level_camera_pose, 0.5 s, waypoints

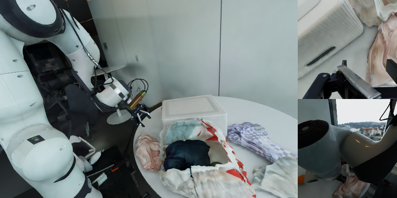R -102 433 651, 48 87 -7, -62 29 -73, 68. Camera 564, -8 39 92, 98 20 0
R475608413548587493438529427068

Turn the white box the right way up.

R480611430571570488463523410053
